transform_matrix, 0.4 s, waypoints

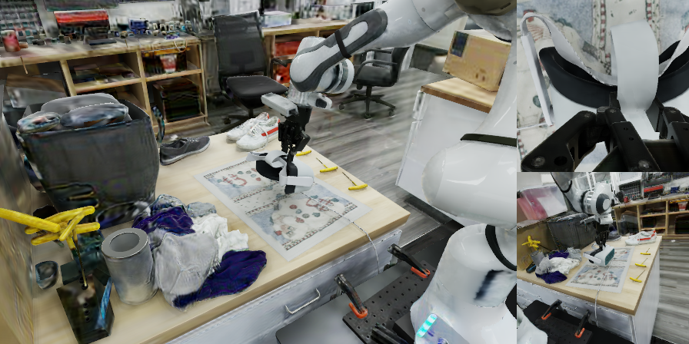R 583 -8 147, -3 26 -97, 100 -4 -4, 31. Camera -142 538 657, 72 -44 -53, -52 -85 0
matrix: 0.046 0.999 -0.026 0.583 0.966 -0.038 0.257 -0.008 0.256 -0.037 -0.966 0.147; gripper: 0.031

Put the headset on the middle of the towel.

matrix: 0.029 1.000 0.009 0.596 0.965 -0.030 0.260 -0.001 0.260 0.002 -0.966 0.146; gripper: 0.000
